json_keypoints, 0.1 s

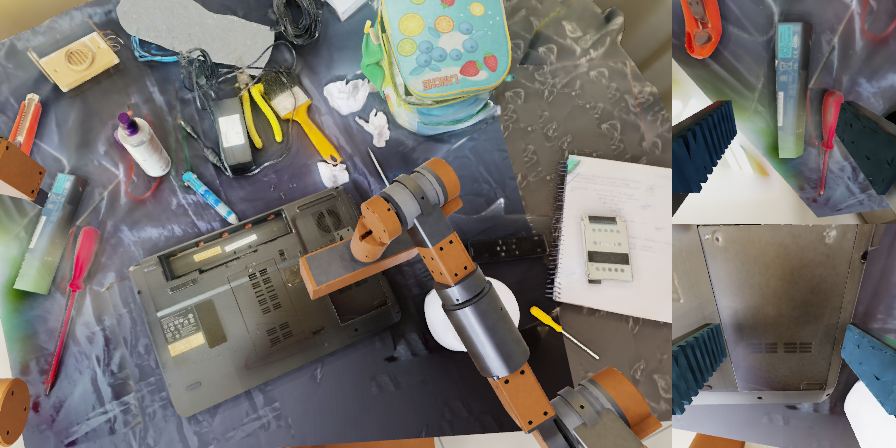R 468 -38 65, -1 -1 -100, 35 -94 1, 77. L 595 449 124, 0 0 -100, -25 -97 0, 66. Camera 336 48 800, 28 -8 -96, -5 -100 7
{"right": {"points": [468.2, -37.4, 185.3, 450.8, 7.4, 65.0, 484.4, -84.1, 65.5]}, "left": {"points": [595.1, 449.0, 243.8, 584.5, 406.9, 123.9, 605.7, 490.5, 123.7]}}

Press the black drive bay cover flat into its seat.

{"right": {"points": [467.6, -37.5, 182.4, 454.3, -3.8, 62.2, 479.7, -72.8, 62.6]}, "left": {"points": [595.1, 448.9, 243.8, 584.6, 407.1, 123.9, 605.6, 490.3, 123.7]}}
